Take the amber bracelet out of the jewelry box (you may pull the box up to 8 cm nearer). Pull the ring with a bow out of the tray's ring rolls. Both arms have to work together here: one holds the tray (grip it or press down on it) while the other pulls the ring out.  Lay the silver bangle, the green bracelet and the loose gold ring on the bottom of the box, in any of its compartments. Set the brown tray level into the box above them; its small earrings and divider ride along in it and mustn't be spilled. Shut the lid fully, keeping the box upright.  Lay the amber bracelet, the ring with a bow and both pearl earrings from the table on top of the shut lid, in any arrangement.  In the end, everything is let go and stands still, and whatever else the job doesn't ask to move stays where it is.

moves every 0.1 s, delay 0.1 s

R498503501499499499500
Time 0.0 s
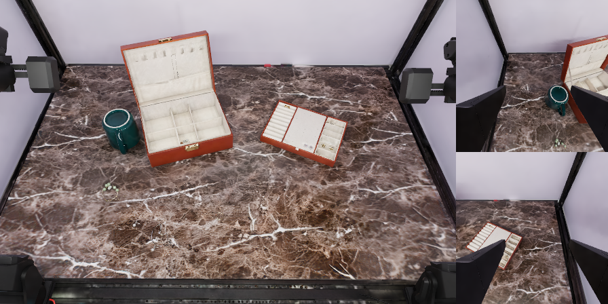C554 R598610373500565576600500500086 L399605378502563578600500498086

R493511505494495496500
R484522510489491493500
R477532513484486490500
R470541513480481487500
R465548511477477485500
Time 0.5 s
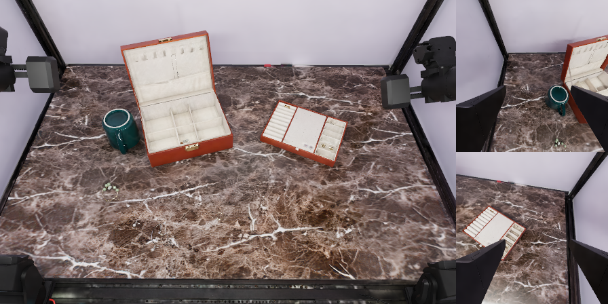C554 R590622378496580560597490520086 L399605378502563578600500498086

R460553507476474484500
R459556502475472483500
R459557497475471482500
R461556491476471483500
R465553487478472485500
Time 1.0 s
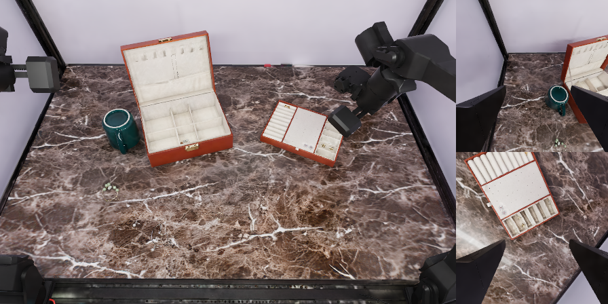C554 R570650378502598518571486569086 L399605378502563578600500498086

R470547485480474487500
R477538485483478489500
R484528487487484492500
R491516493492491495500
R496506497497496498500
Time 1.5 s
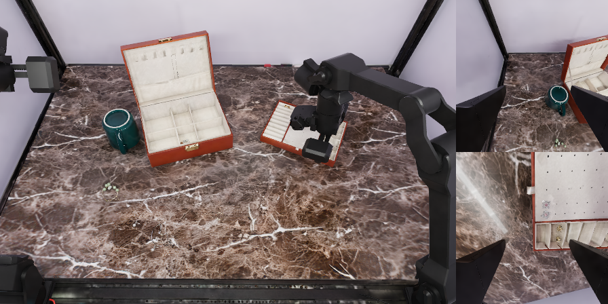C554 R559668372516599493543500590086 L399605378501563578600500498086

hold
hold
hold
hold
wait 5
R500502500500500500460
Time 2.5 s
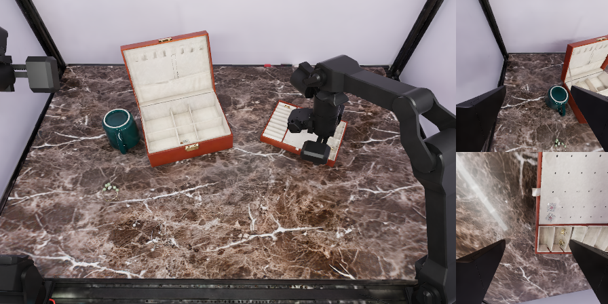C554 R559668371516598493542500591086 L399605378501563578600500498086

R501503500500500500460
R500504500500500500460
R500504501500500500469
R500504500500500501491
R500504500
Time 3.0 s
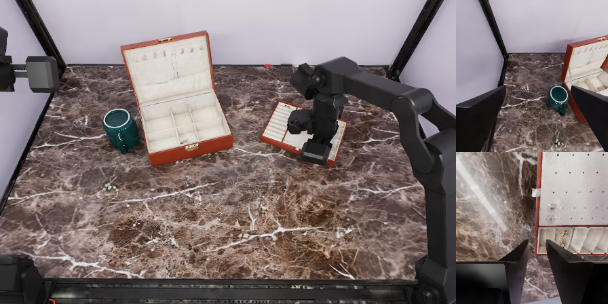C554 R559669372516598493542499591015 L399605378501563578600500498086

R501504500
R499503500
R500505499
R500507500
R501509500
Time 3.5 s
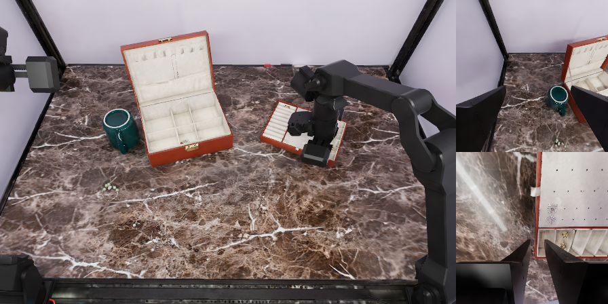C554 R560671372516599493542499591018 L399605378501563578600500498086

R501510499
R501510499
R501507499
R501506500
R501507500
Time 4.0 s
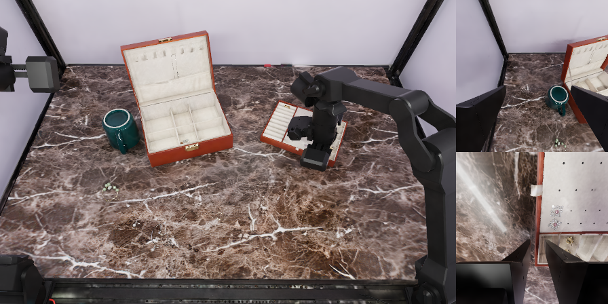C554 R560675371516599493542499591018 L399605378501563578600500498086

R501507499
R500507499
R500506500
R500504499
hold
